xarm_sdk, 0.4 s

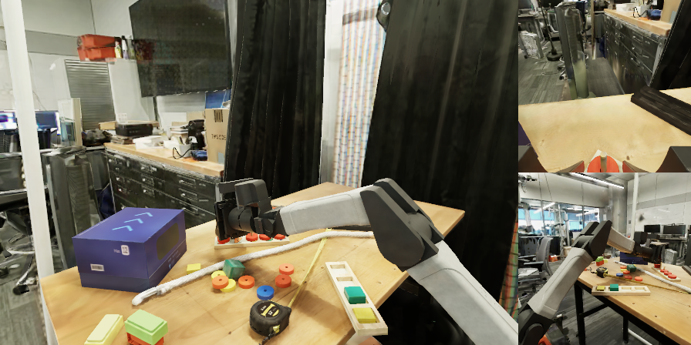R 686 50 45, 96 -12 -24, -13 -99 -3, 43. Camera 67 476 393, 72 -66 -23, -68 -73 -2
arm.set_servo_cartesian([685.6, 49.7, 45.0, -173.4, -75.8, -14.0])
arm.set_gripper_position(490)

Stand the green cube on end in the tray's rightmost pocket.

arm.set_servo_cartesian([642.7, 66.3, 97.0, -144.1, -75.1, -43.6])
arm.set_gripper_position(643)
